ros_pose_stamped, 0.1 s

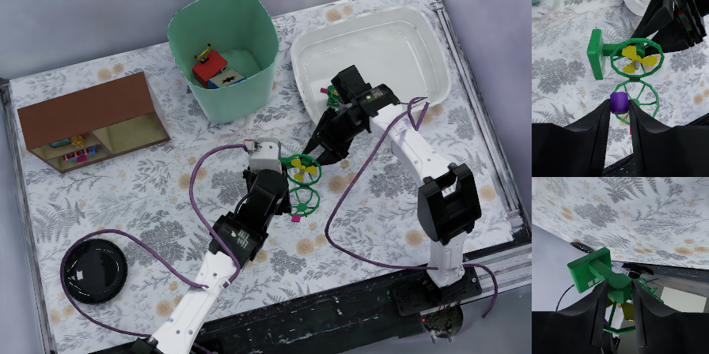R 357 -97 134, -4 58 -82, -74 -57 -37, 28. L 297 -8 222, 59 -44 -68, -36 -89 27, 20. Camera 57 88 1387, 22 -6 -97, -27 -96 0
right_pose: {position: {x: 0.3574, y: -0.0973, z: 0.1342}, orientation: {x: -0.874, y: 0.380, z: 0.139, w: 0.269}}
right_gripper: {position: 0.0281}
left_pose: {position: {x: 0.2968, y: -0.0081, z: 0.2217}, orientation: {x: 0.907, y: -0.124, z: 0.352, w: 0.194}}
left_gripper: {position: 0.0196}

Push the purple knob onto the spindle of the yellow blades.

right_pose: {position: {x: 0.3575, y: -0.0975, z: 0.1340}, orientation: {x: -0.874, y: 0.380, z: 0.139, w: 0.269}}
right_gripper: {position: 0.0000}
left_pose: {position: {x: 0.2812, y: -0.0309, z: 0.2119}, orientation: {x: 0.920, y: -0.154, z: 0.282, w: 0.223}}
left_gripper: {position: 0.0000}
